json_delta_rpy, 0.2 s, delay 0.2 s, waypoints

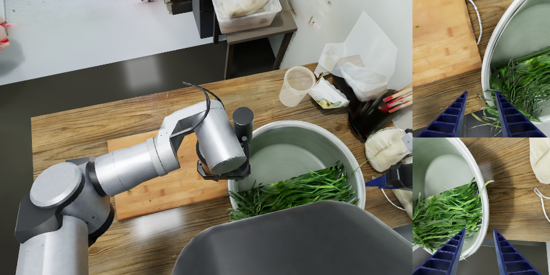R 182 -443 160, 19 35 -92, -25 -89 -39, 47. L 287 -68 164, -5 -13 -99, -25 -96 14, 47. Camera 142 20 922, 33 -8 -94, -23 -97 0

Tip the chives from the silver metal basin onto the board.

{"right": {"position": {"x": 0.6, "y": 0.2, "z": -0.1}, "rotation": {"roll": 0.1, "pitch": 0.2, "yaw": 0.0}, "grip": 0.44}, "left": {"position": {"x": 0.3, "y": -10.6, "z": 0.0}, "rotation": {"roll": 0.1, "pitch": -0.1, "yaw": 0.0}}}
